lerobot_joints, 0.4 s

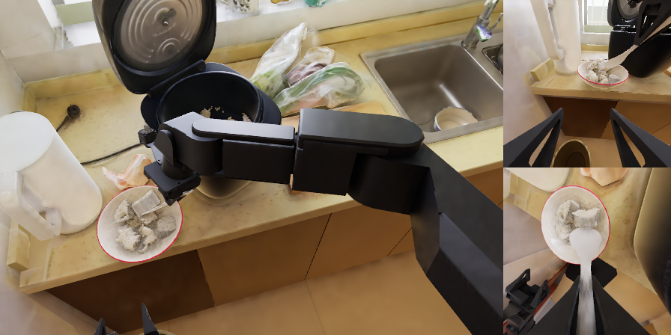R joints -73 -1 83 -66 -93 -35 72, 484 125 160, -7 29 -95, 47 -84 -29, 16. L joints -28 1 10 119 4 -5 -15, 307 253 89, 97 7 -24, 7 -100 0, 70. Camera 113 71 773, 54 -15 -83, -27 -96 0
{"right_j1.pos": -72.7, "right_j2.pos": -1.0, "right_j3.pos": 83.5, "right_j4.pos": -66.4, "right_j5.pos": -92.8, "right_j6.pos": -35.3, "right_j7.pos": 72.2, "right_grip.pos": 16, "left_j1.pos": -28.4, "left_j2.pos": 0.7, "left_j3.pos": 10.0, "left_j4.pos": 118.9, "left_j5.pos": 4.0, "left_j6.pos": -5.0, "left_j7.pos": -14.9, "left_grip.pos": 70}

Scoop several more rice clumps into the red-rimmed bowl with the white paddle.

{"right_j1.pos": -83.8, "right_j2.pos": -2.8, "right_j3.pos": 82.5, "right_j4.pos": -65.7, "right_j5.pos": -94.6, "right_j6.pos": -40.4, "right_j7.pos": 81.9, "right_grip.pos": 0, "left_j1.pos": -28.4, "left_j2.pos": 0.7, "left_j3.pos": 10.0, "left_j4.pos": 118.9, "left_j5.pos": 4.0, "left_j6.pos": -5.0, "left_j7.pos": -14.9, "left_grip.pos": 70}
